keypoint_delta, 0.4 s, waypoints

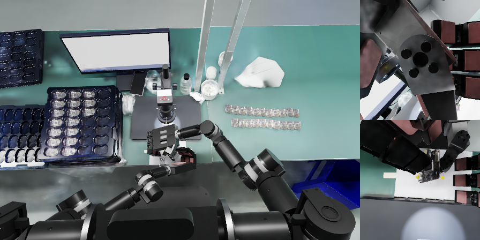R -51 1386 318, -26 54 -80, -48 65 60, 74, tips -31 89 162, -12 167 191, -17 191 168, -15 210 139. L -3 1398 369, -23 74 64, -91 7 -41, 0, tips -14 -101 156, -23 -89 112, -29 -107 89, -29 -126 65. Camera 1466, 1 94 34, 100 -1 0

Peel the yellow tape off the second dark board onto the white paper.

R502503498499499501499499500t500500501i501500500m500500500r500500500 L500500500500500500500500500t500500500i500500500m501501500r500500500
